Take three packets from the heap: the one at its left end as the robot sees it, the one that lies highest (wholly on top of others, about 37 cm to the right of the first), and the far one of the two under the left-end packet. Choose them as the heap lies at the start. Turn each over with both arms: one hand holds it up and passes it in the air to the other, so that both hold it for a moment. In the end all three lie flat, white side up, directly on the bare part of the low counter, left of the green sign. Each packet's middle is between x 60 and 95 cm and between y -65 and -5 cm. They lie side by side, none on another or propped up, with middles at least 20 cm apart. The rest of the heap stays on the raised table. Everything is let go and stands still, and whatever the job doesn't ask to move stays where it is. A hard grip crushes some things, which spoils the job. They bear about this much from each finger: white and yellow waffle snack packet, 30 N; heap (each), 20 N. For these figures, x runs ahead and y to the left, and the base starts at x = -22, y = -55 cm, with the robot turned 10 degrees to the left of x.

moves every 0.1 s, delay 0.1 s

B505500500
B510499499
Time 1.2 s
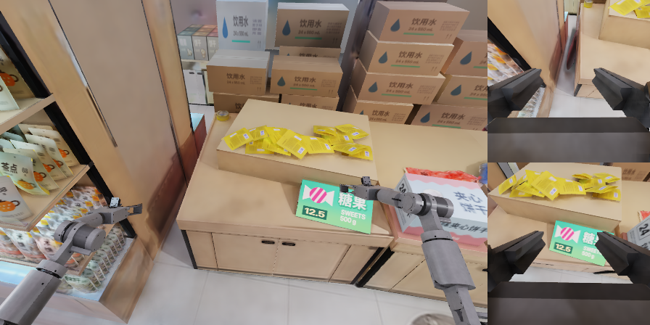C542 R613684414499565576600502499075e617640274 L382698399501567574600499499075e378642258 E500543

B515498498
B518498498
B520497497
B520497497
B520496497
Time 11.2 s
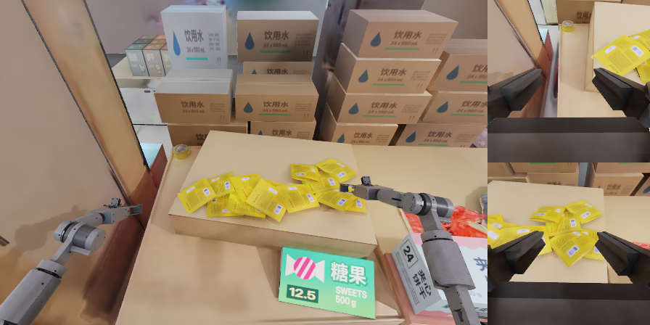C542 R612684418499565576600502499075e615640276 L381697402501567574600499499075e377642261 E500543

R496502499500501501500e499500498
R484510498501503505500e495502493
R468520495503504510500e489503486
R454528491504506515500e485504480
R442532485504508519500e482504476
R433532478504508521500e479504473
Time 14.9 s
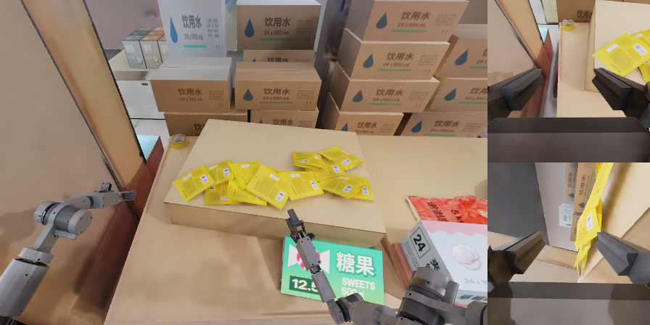C542 R545692387470479593505597523075e588641281 L382677400501567574600499499075e376644264 E500543

R499504500505500504500 L500490499
R500504500506501504500e495525498 L500490499
R500505500506501506500e493526498 L500491499
R499504500505500507500 L500491499
R498504500505500505500 L501491499
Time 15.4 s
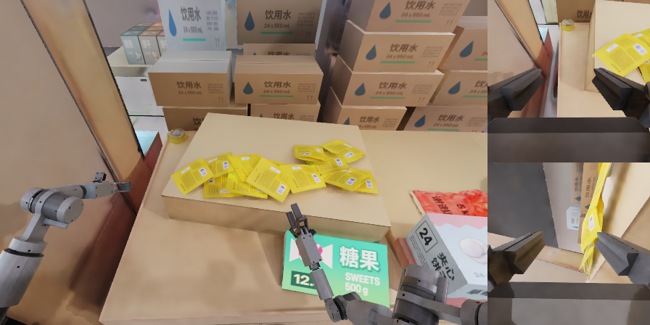C541 R545674387472468591495595532075e587634282 L383658400501567574600499499075e375636270 E500543

R499505500506500505500 L500491499
R500505500506500506500 L500490499
R500504500504500504500 L500490499
R499503500 L500491498
Re500498499 L500490499e499497504
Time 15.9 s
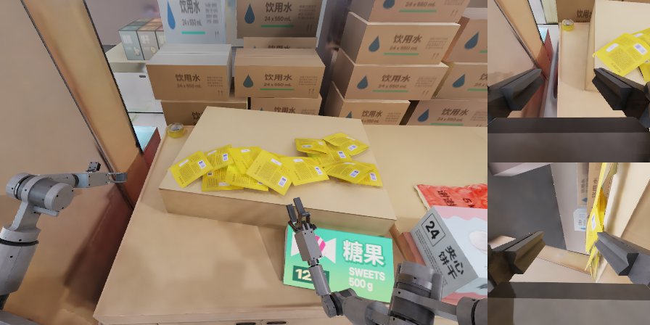C542 R546671388475460588489592538075e586638284 L383654400501567574600499500075e375640275 E500543

Re500496499 L500490499e499494503
L500491499e500495502
L500494499e501495500
L500497500e501496498
Le500496498
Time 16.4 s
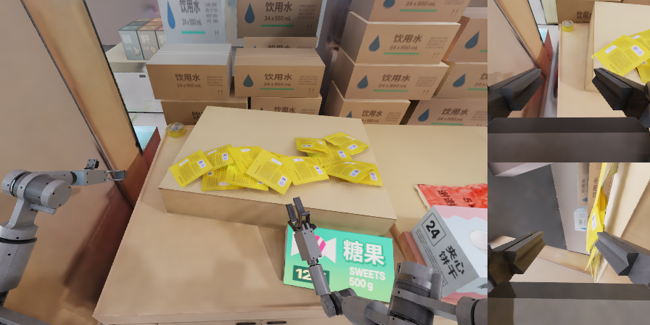C542 R545670388475460588488592539075e586638284 L383650400501567574600499500075e375639277 E500543

Le501496497
Le501496496
Le501496496
R498503499499500501500e501501498
R493509495496499502500e504503494
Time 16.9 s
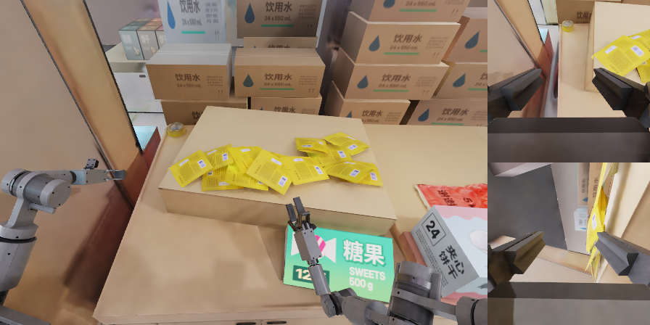C542 R545670388475460588488592538075e587638282 L383650400501567574600499500075e374639277 E500543

R486514492494498503500e507505489
R482516490493497504500e509506485
R484512491493497503500e513506483
R488505494495498502500e518506480
R499497499498499500500e511504479
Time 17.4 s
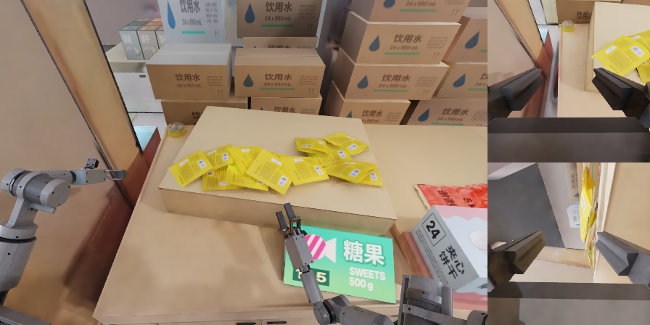C542 R536675384473468591481594527075e593641275 L383650400501567574600499500075e374639277 E500543

R508494504499501497500e513504476
R517491508500503495500e514504478
R520491508501503494500e513503483
R519493507502502495500e510502488
R512496504501502496500e505501494
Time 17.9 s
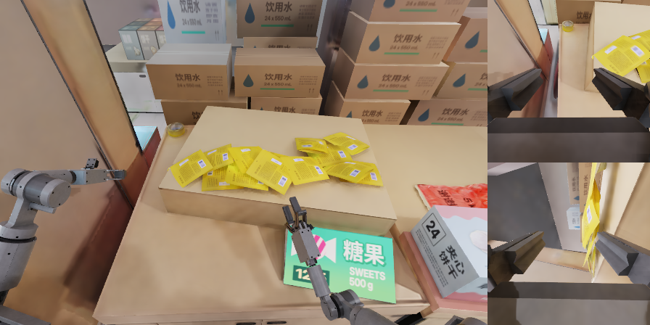C542 R544670388473469591489595529075e599643266 L383650400501567574600499500075e374639277 E500543

R504499501e502501496
hold
R499501499
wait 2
R499501504494496497500
R499502508488492494500
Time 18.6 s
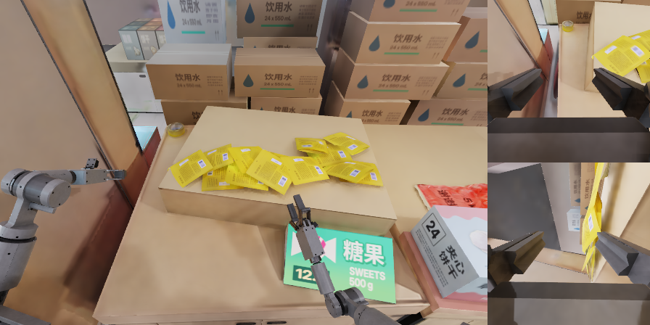C542 R544669390471473592492596526075e604643263 L383650400501567574600499500075e374639277 E500543

R502504509486491493500
R502504511487492493500
R502503507492495495500
R501502508493495496500
R500503512490494495500
